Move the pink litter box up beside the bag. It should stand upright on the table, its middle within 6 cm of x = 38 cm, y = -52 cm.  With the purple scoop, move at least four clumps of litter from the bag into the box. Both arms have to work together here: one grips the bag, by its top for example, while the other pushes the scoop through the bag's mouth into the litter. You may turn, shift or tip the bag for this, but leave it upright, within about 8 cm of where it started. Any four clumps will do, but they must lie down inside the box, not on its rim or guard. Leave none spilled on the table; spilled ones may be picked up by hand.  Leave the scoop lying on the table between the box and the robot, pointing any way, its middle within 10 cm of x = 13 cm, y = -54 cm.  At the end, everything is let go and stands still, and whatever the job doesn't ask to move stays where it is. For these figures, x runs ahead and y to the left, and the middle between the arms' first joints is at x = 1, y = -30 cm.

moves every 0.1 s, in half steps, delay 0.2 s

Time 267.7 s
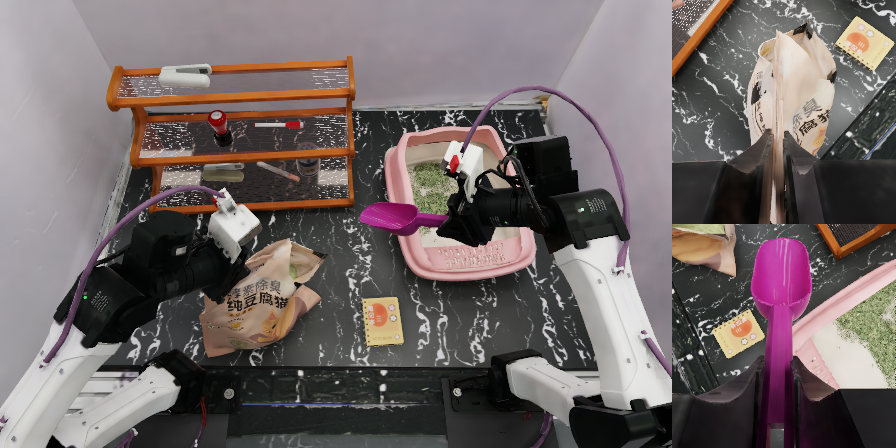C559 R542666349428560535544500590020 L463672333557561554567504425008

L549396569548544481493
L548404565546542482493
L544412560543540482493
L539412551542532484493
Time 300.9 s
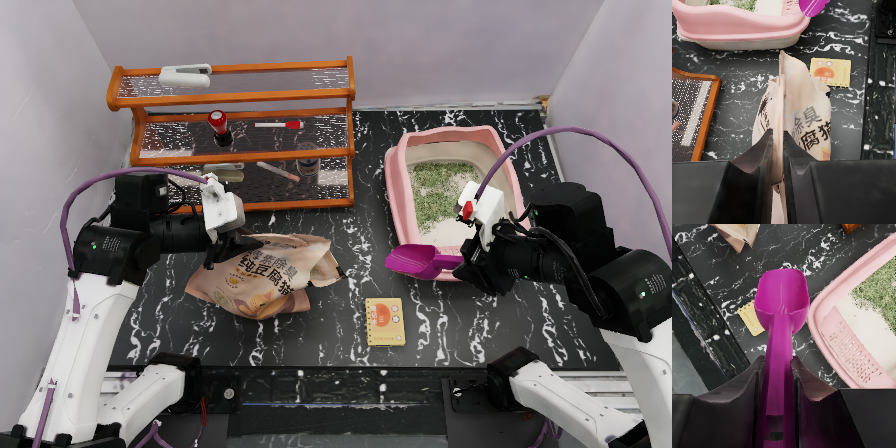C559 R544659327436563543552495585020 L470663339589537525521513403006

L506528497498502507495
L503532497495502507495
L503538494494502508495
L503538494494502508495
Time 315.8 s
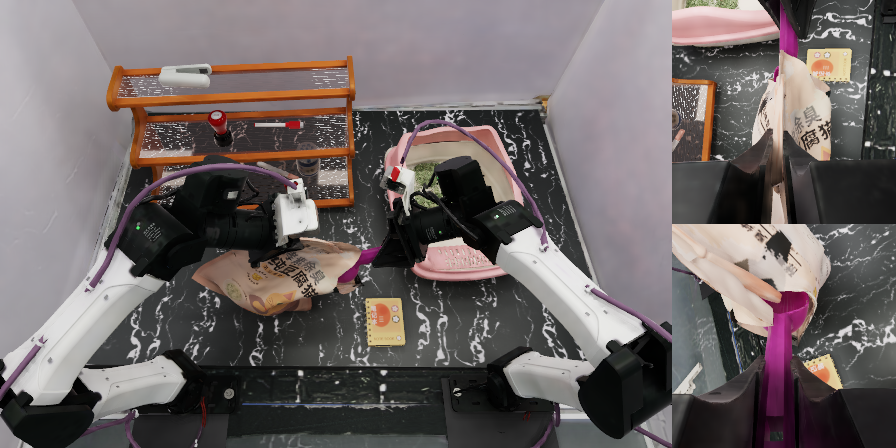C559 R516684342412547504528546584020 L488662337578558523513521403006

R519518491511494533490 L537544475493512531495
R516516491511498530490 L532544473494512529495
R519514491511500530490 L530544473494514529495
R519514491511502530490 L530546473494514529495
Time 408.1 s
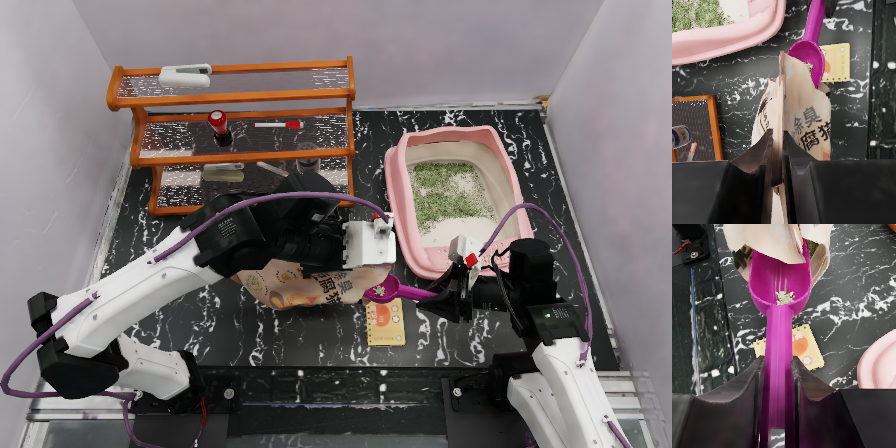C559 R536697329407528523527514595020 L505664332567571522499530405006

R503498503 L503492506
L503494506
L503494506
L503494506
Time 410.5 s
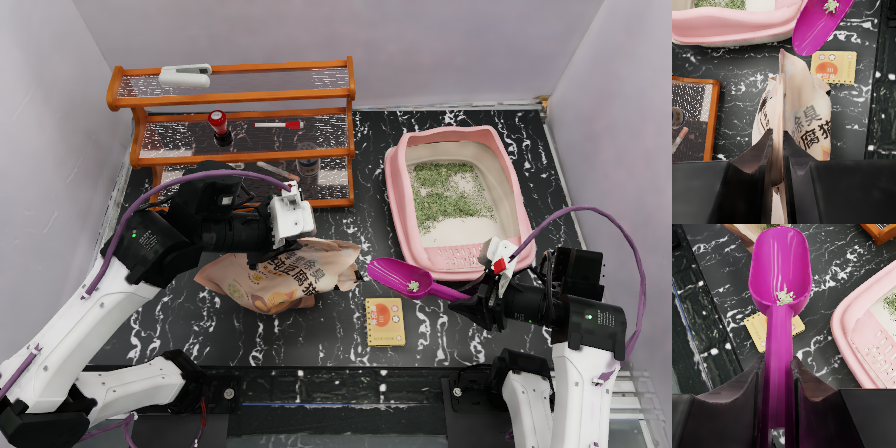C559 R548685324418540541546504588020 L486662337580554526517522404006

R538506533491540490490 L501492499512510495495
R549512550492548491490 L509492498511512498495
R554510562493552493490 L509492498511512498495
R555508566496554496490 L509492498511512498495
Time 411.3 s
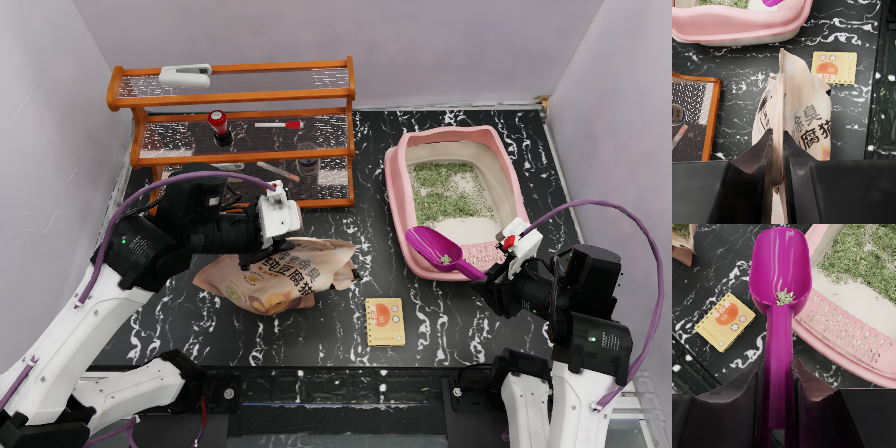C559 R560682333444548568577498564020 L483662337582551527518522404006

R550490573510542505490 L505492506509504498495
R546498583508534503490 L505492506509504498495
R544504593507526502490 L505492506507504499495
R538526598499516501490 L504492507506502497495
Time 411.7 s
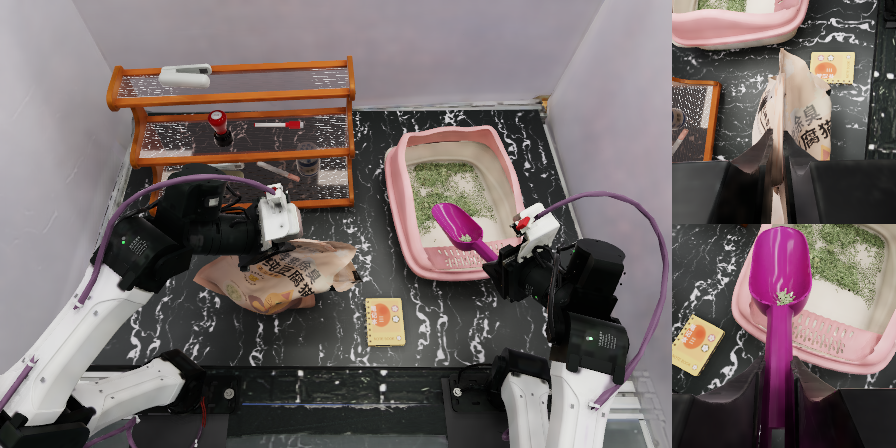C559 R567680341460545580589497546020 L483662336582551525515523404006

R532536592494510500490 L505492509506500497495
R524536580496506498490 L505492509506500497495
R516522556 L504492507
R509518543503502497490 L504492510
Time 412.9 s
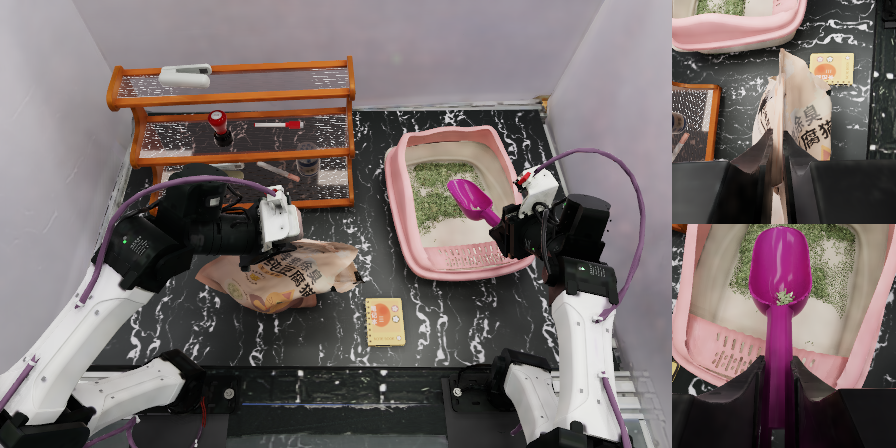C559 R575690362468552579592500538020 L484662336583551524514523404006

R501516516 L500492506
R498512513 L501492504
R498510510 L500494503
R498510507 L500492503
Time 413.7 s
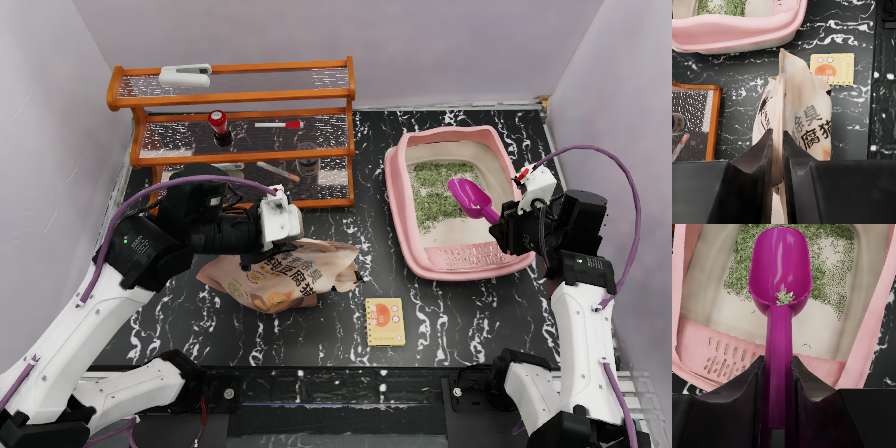C559 R576692364468553578593500538020 L484662337583550524514523404006

L500494503
L500494503
L500494503
L500494503
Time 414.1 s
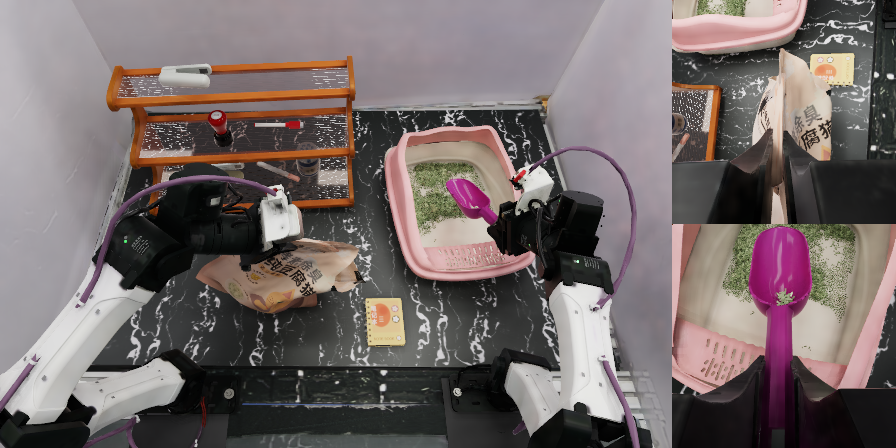C559 R576692365468553579592499538020 L484662337583550524514523404006

L500494503
L501494501
L501494501
L501494501
L500494503
R501510501487502495490 L501494501
R503518506474504489490 L501494501
R501518510465504486490 L501494501
R501506516463502483490 L500494503
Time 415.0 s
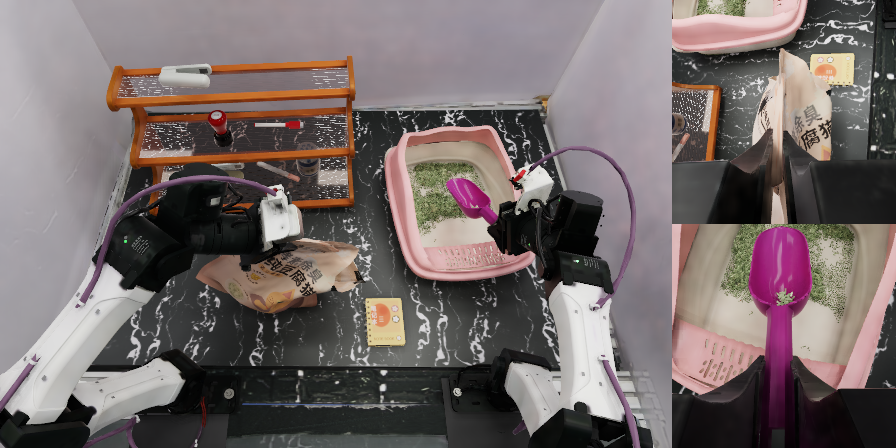C559 R576693365468554578592499538020 L484662337583550524514524404006

R505500514464502481490 L501494501
R504496510466502480490 L500494500
R501494507467502481490 L501494499
R500496503464502481490 L503494497
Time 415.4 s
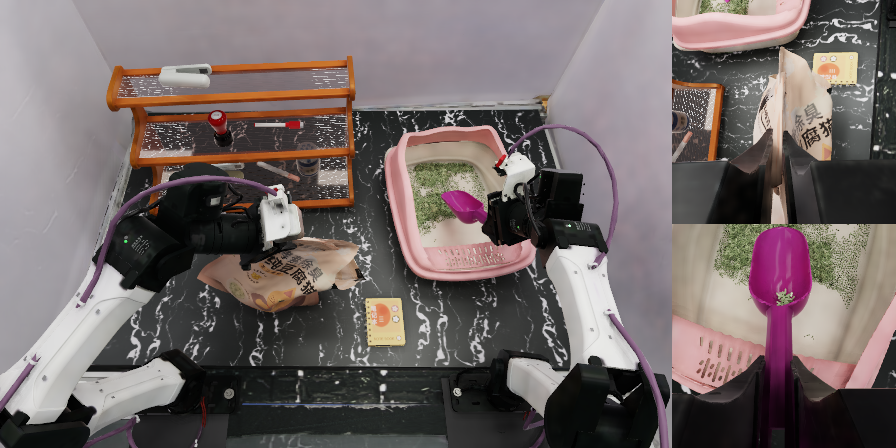C559 R574697368472570565592501538020 L484662337582551525515525404006

R497494500463502483490 L503494494
R497490500461502481490 L503494494
R496488496461504481490 L502492496
R496486493460504483490 L500494494
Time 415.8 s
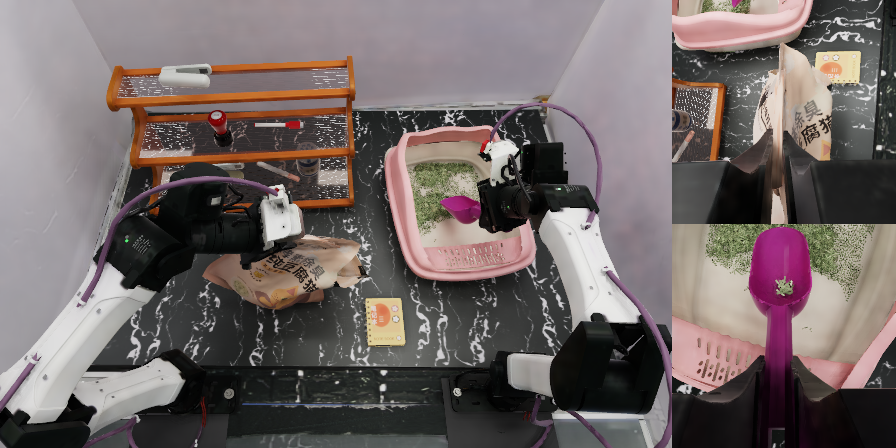C559 R573697372478582552592499540020 L484662338582551526515525404006

R496482487458506484490 L500492494
R498478486457506482490 L502492493
R495476483457506482490 L502492493
R495474480456506481490 L503492494
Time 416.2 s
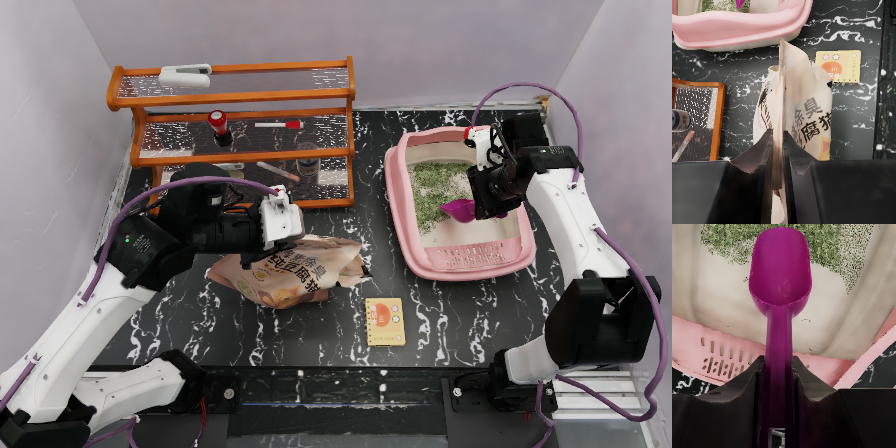C559 R571696375484591538591499541020 L484662338582551526514525404006

R494474478457506482490 L502492496
R497474479457506482490 L502492496
R497476479461504484490 L503492494
R495478480462504485490 L503492494
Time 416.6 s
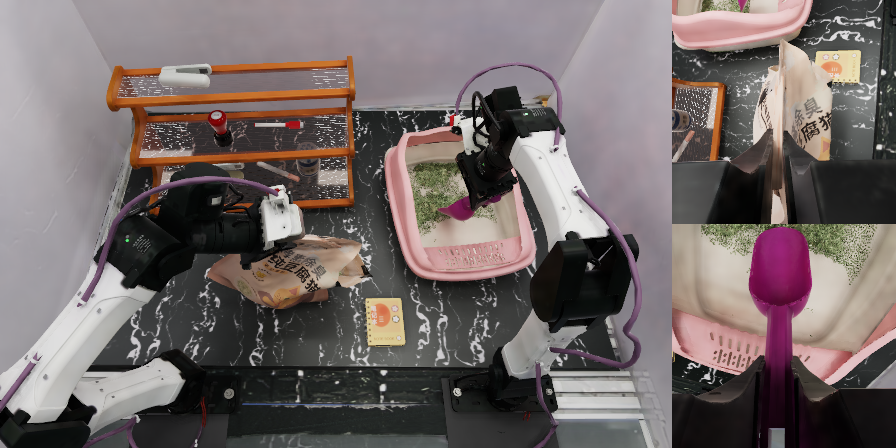C559 R569693378491597523591499541020 L484662338582551526514525404006

R500476476474504489490 L502492496
R503474473483504494490 L500492497
R510458461497504500490 L500492500
R512438457510502505490 L500492500
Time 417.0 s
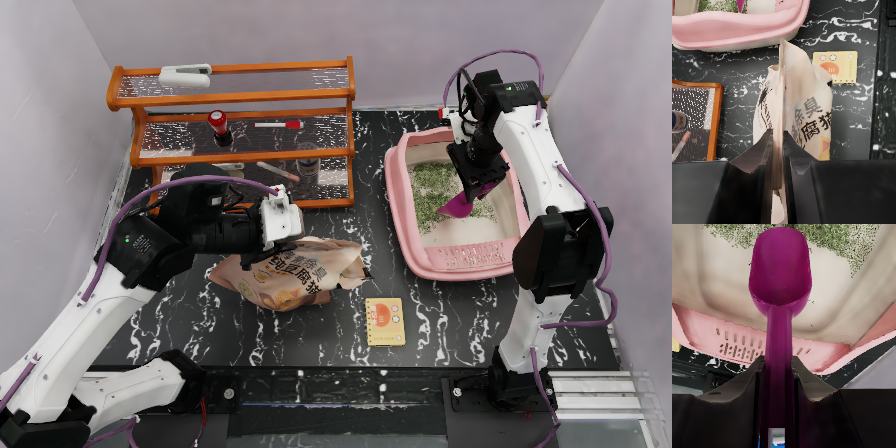C559 R567691380496599511591499542020 L484662337582551525514524404006

R513422458522502510490 L500492503
R512410457532502514490 L500492503
R510412461537500517490 L501492501
R506424468539498519490 L501492501
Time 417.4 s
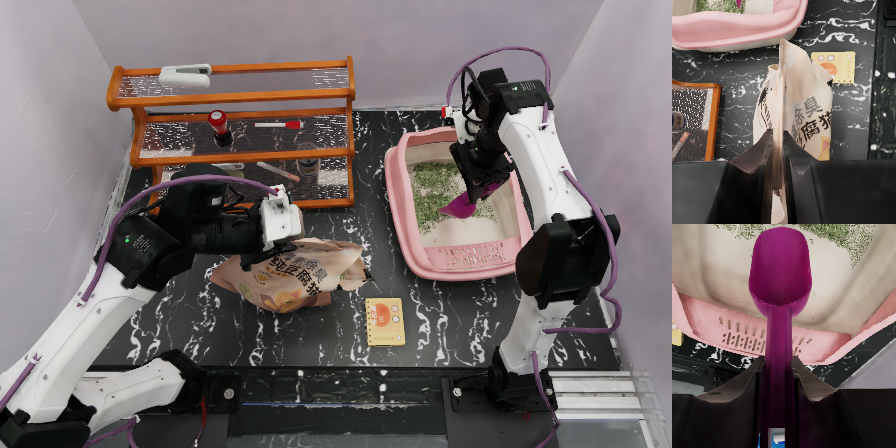C559 R568686377495599515591498541020 L484662337582551524514523404006

R493438471537494520490 L501492501
R483446475537490520490 L500492503
R476446476539488522490 L498492504
R471446477539486522490 L500492503
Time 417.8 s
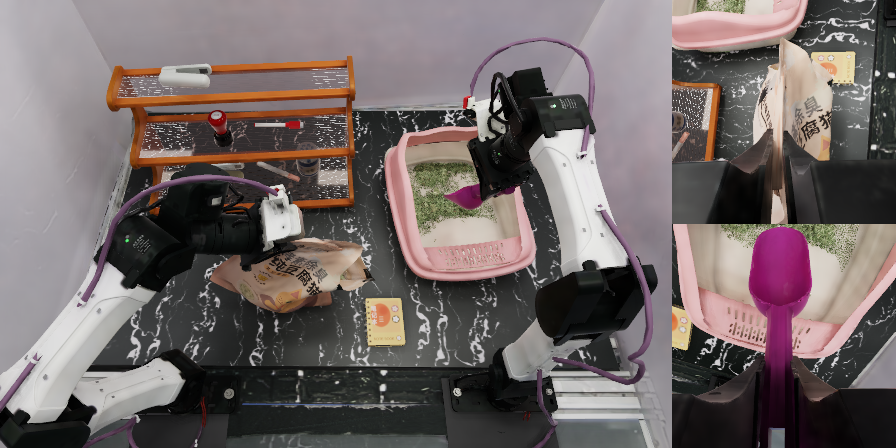C559 R569676372488593534591498540020 L484662337582551524514523404006

R467448479541486522490 L500492503
R463452483541486522490 L501492501
R453466486537484520490 L500492503
R447476492532484520490 L500492503
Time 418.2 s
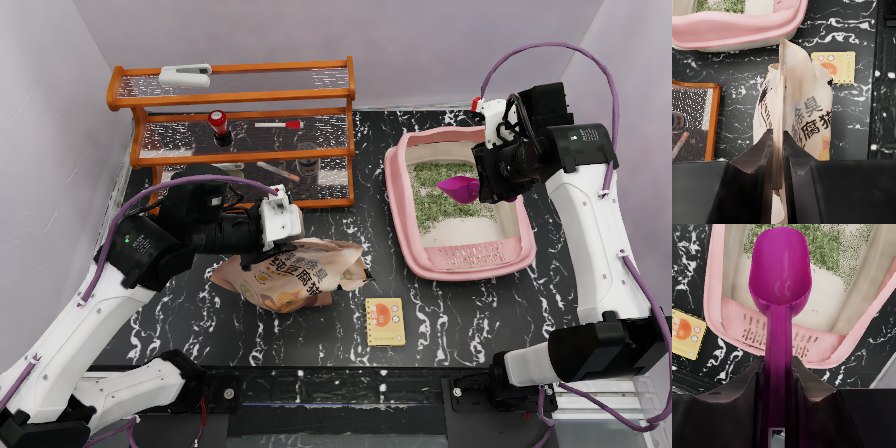C559 R565670368478585548590498544020 L484662337582551524514523404006

R446484497527484518490 L500494503
R452490501522488518490 L500494503
R460488501519492515490 L501494504
R465484500518492514490 L501494504
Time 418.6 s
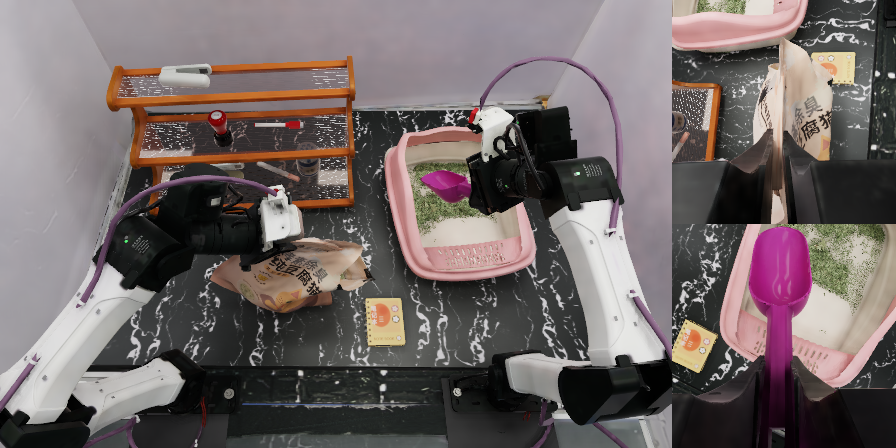C559 R560670365469576557586498550020 L484662337583551524514523404006

R469482499516494512490 L503494503
R470484497514494512490 L503496503
R472486496514494512490 L501496504
R472486496512494510490 L501498504
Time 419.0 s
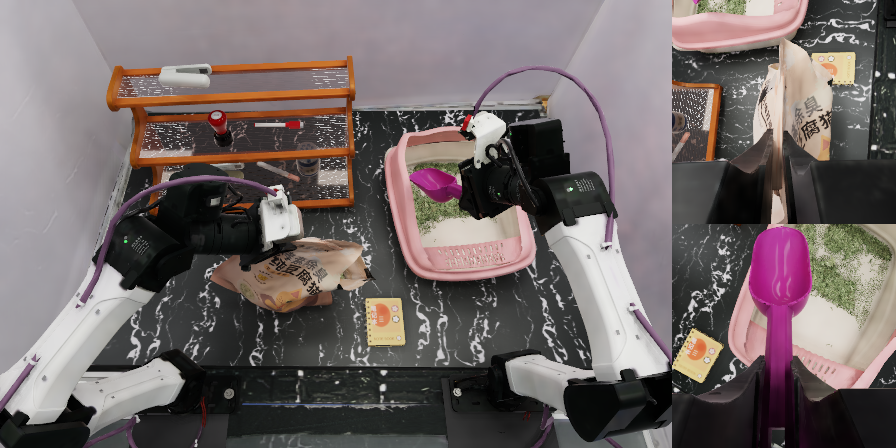C559 R556670365464571560585498553020 L484662337583551525514524404006

R479486498509496510490 L501498504
R485482498508498509490
R492482500507498507490
R493484498505498506490
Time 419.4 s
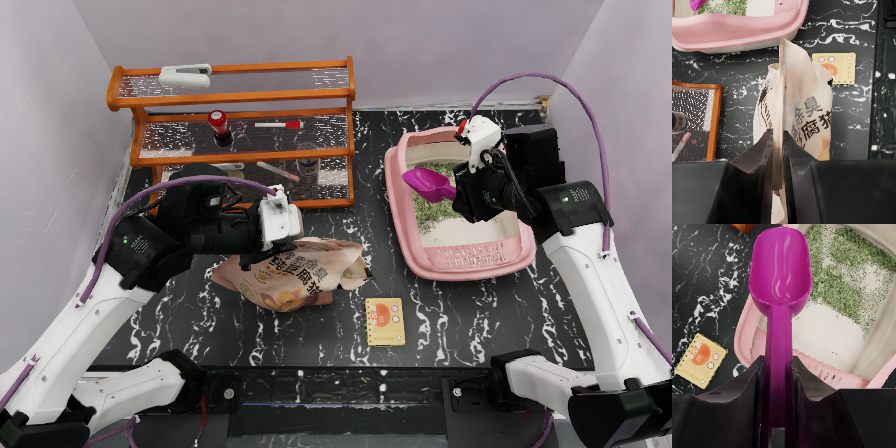C559 R553671365461568562583498555020 L484662337583551525514524404006

R492486497504498507490 L500498503
R493486495503498506490 L500498503
R494488497504498504490
R496490498
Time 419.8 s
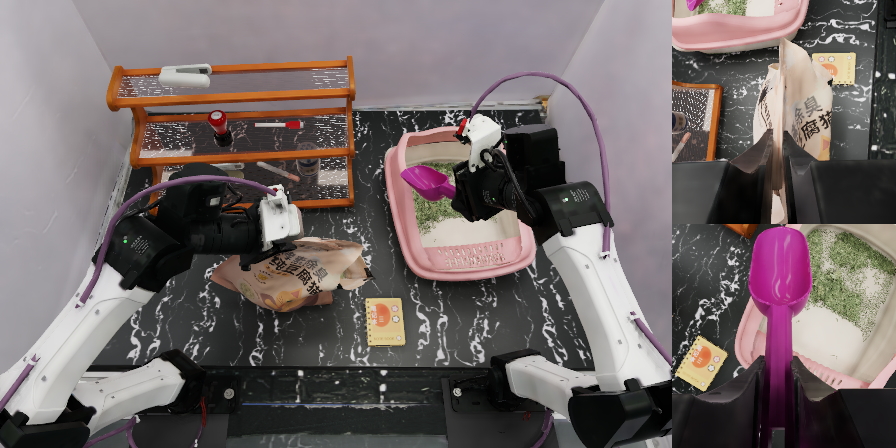C559 R552670365460567563583498555020 L484662337583551525514524404006

R497494500
hold
hold
hold
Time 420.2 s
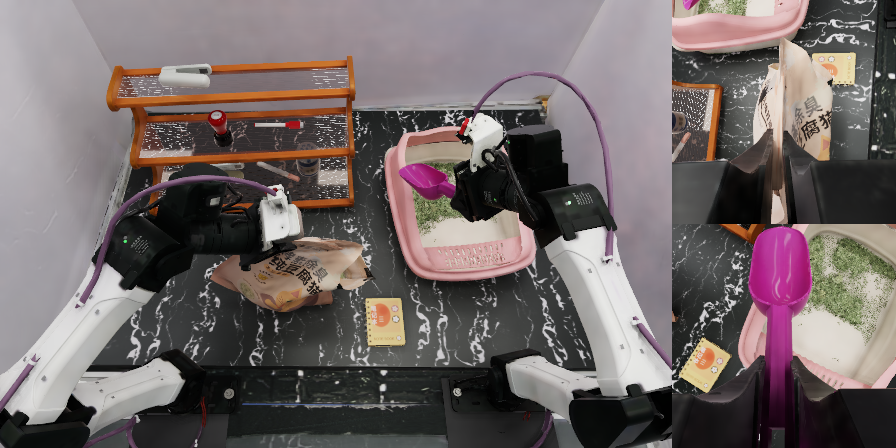C559 R552669365459565563583499556020 L484662337583551525514524404006

R507512472496488493490 L507488505496504493495
R513524445489474485490 L514478506491508487495
R514524444489474485490 L514478506491510487495
R516536426485466481490 L514482528488510481495
R521542416484462479490 L515488546487512477495
R519542426484466482490 L514494542487512480495
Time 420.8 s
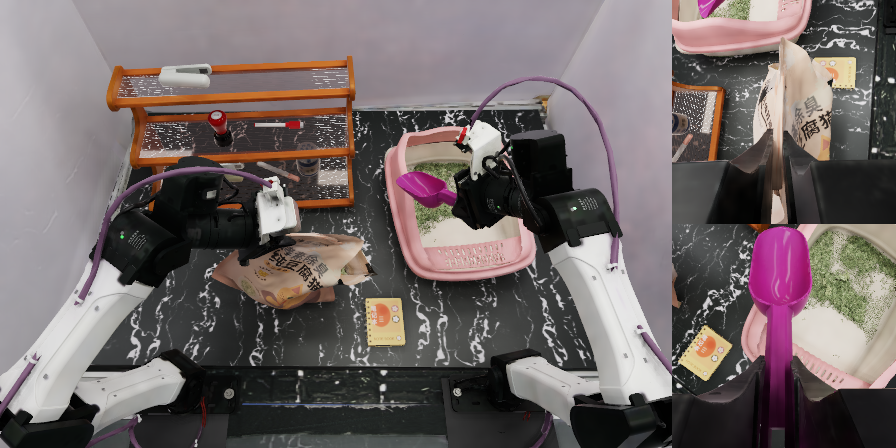C559 R552669360455567559578497563020 L484659338584549524515522404006

R521544416483462481490 L514496554490512477495
R520546409483458481490 L516494559493514471495
R518542424482466484490 L516486542493516471495
R520542415482462484490 L519492548493516469495
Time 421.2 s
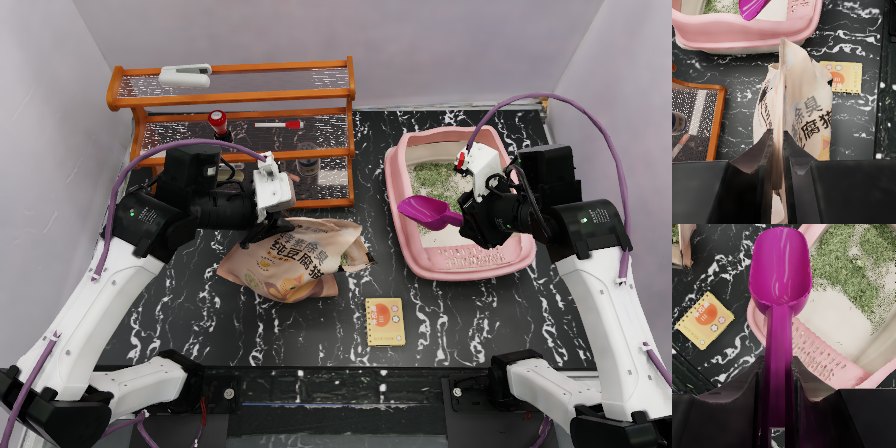C559 R554672351452572550567493574020 L482661347585546523518515403006

R521542410481460482490 L517502549490518468495
R526552401480454481490 L519512550487518468495
R528556394478452479490 L522526551484516471495
R531560407480450478490 L525524531484516477495
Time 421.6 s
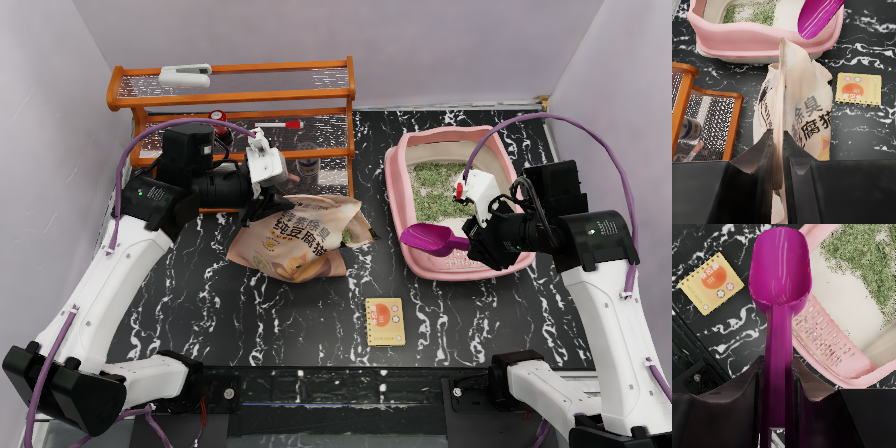C559 R557676342451578540554492584020 L482661358588539525521515403006

R534562418481448476490 L528520507484516479495
R541568438481448474490 L523526484481518482495
R548572451481448474490 L517534468477520480495
R550576460480454475490 L512546462473520482495
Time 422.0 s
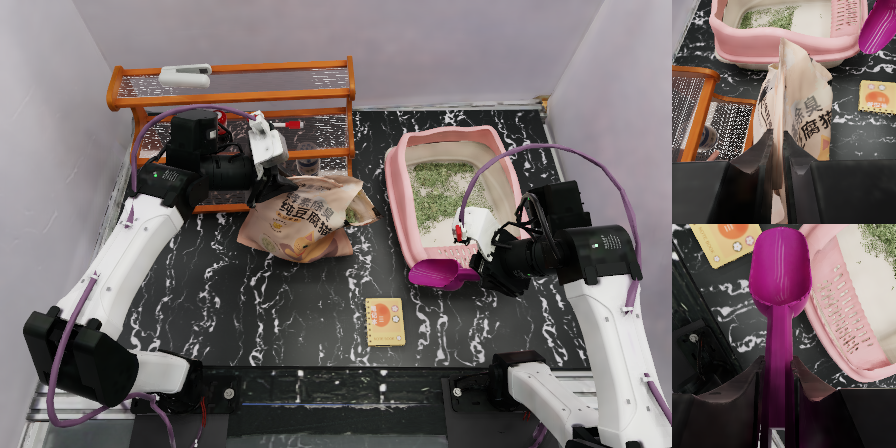C559 R562683331453584527535490593020 L483664369590535527523516404006

R554578464477458475490 L508554458467518484495
R540558469478470482490 L501554459464516484495
R527536473482478486490 L496552460464514481495
R514516474486486494490 L488562460460514477495
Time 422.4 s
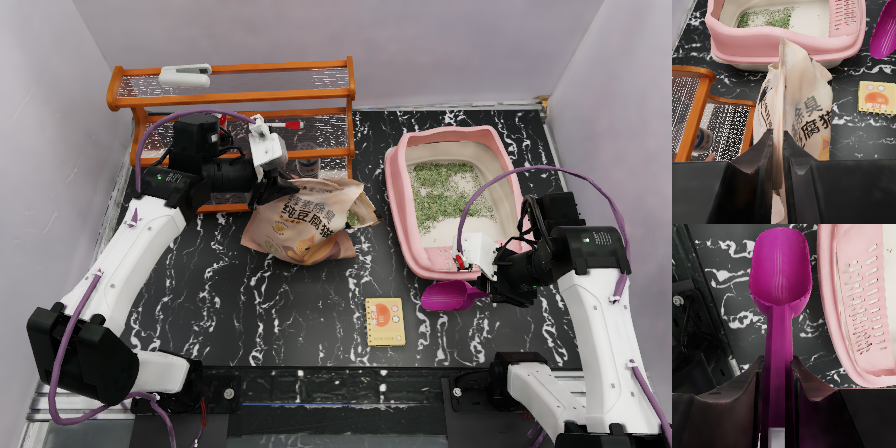C559 R568693329458590515517492598020 L483666369590534525522514403006

R510512472486490494490 L479572459456514475495
R508510471485494495490 L477578456454512477495
R507510469483496496490 L478582455451510479495
R506510471485498498490 L484584453450508483495
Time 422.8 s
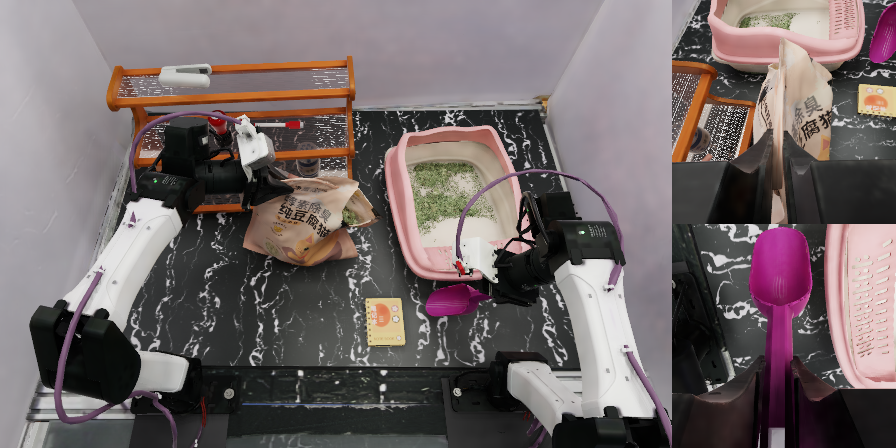C559 R569695329460591511511492599020 L479669370593528525523511403006

R504508475487498498490 L492578450451510488495
R504504483492500500490 L495580447450508489495
R500502492 L495584447448508490495
L493588447447506492495
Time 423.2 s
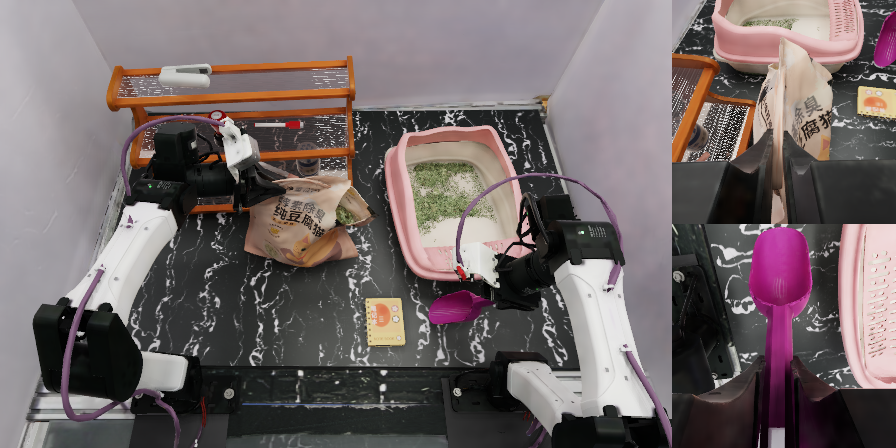C559 R570696326461592507509496600020 L476670371594523525523508403006

L493590447445506493495
L494592446445506493495
L494596446441504494495
L496598445439504496495
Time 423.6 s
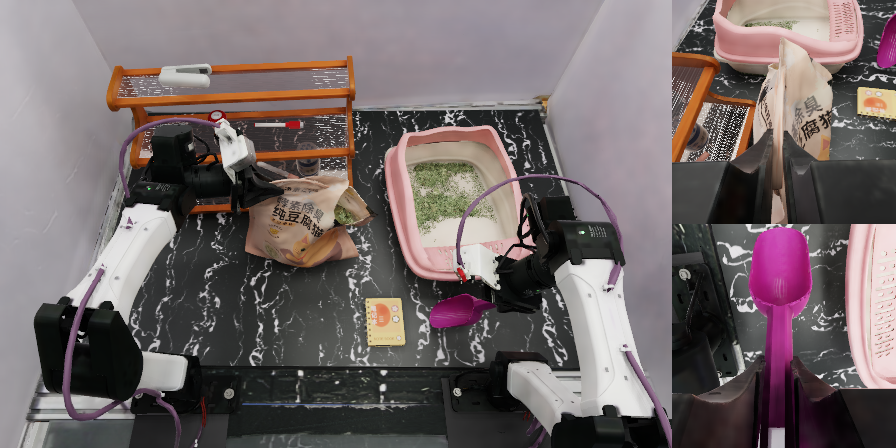C559 R571696325461592506509498600020 L475671372595521524523507403006

L498598445441504497495
L500596443441504497495
L500596443441504497495
L501596445441504497495
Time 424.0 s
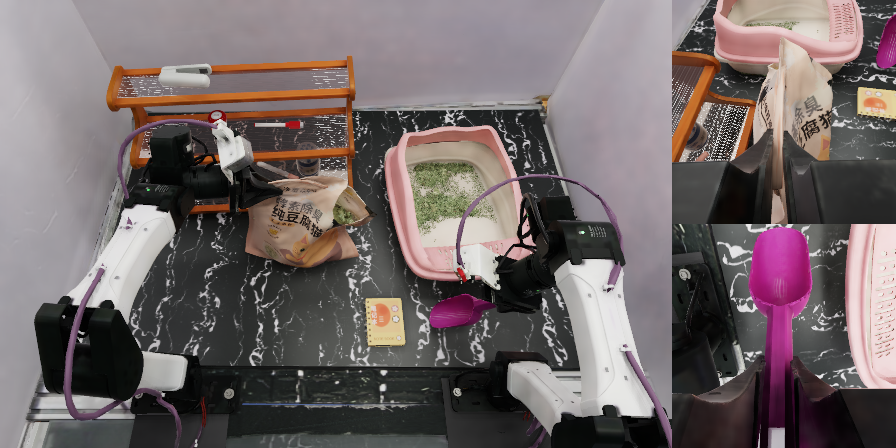C559 R571696325461592506509498600020 L474672372595520524524507403006

L501596445441504497495
L500596443441504497495
L501594445442504499495
L503588446443504500495
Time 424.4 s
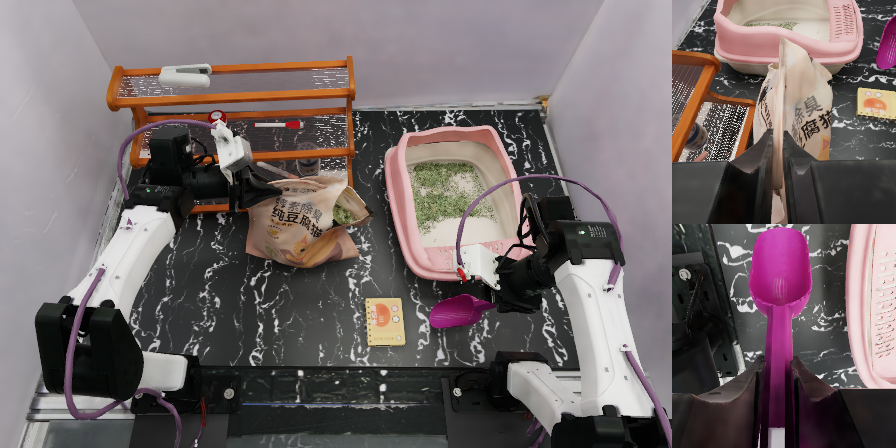C559 R571696325461592506509498600020 L474672372595520525524506403006

L504586445445504502495
L503586446443504503495
L503586446445504504495
L503586446445504504495
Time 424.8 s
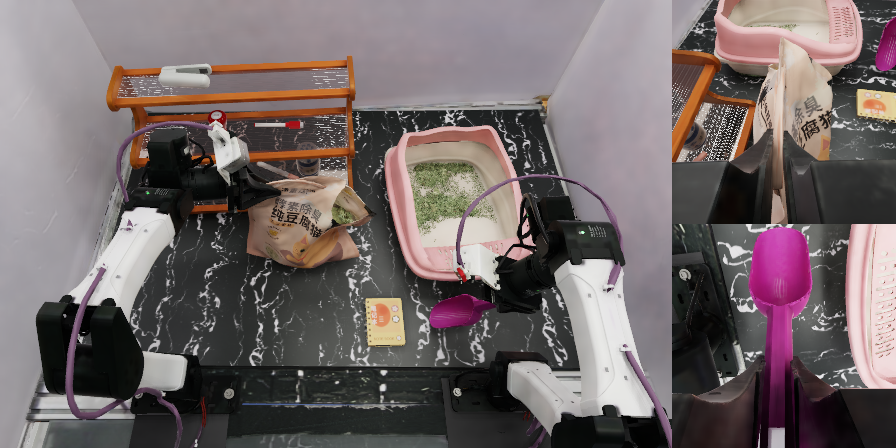C559 R571696325461592506509498600020 L473672372595518524524506403006

R501524504501496501490 L498578456450500505534
R504548507503492503490 L494568467456498505534
R524566505504490502490 L493564466456498505528
R545564511508490500490 L496546471460498504500
R556562517513490499490 L494508476466496501500
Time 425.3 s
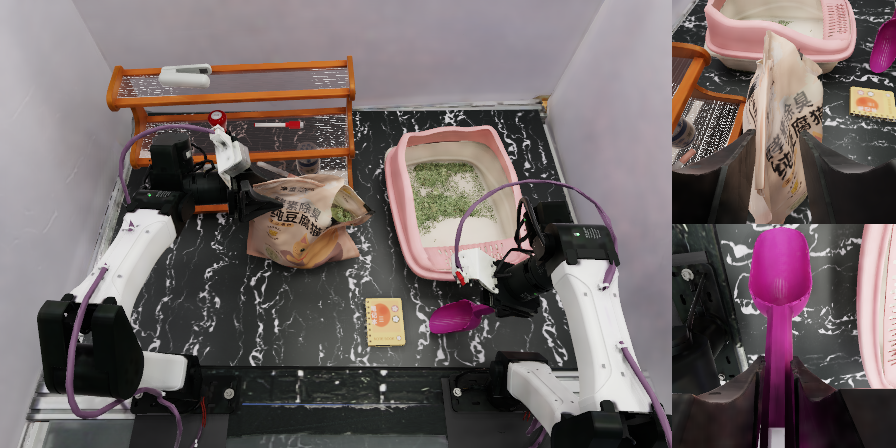C559 R571701324461592502509502600020 L473676370596519522523500403038

R560566518514488498490 L491478478465498497500
R544550519513486496490 L491476478466498498500
R540550520512486495490 L488452484471498492500
R537550520513488494490 L483444491475496487500
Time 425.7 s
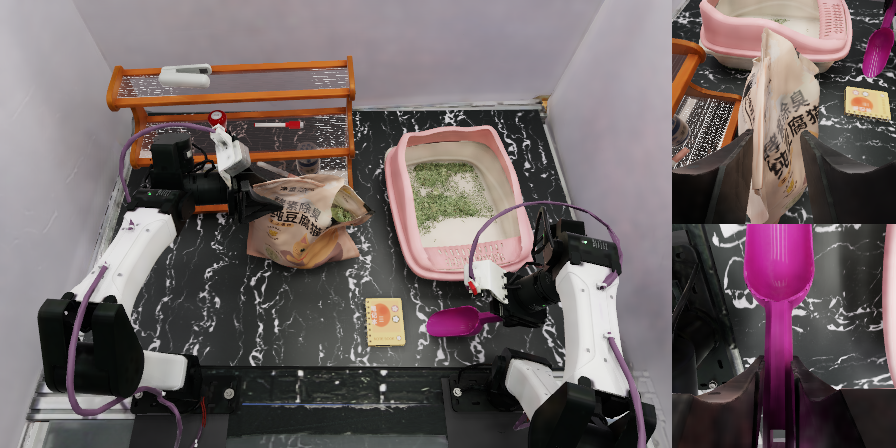C559 R578711323459591503512502599021 L474674370596519521522498402039

R536552516510490493490 L479446495477494486500
R532554511507494493490 L473428503488494484500
R528552513506492492490 L470414508499494484500
R524552511506494492490 L468406510505492485500
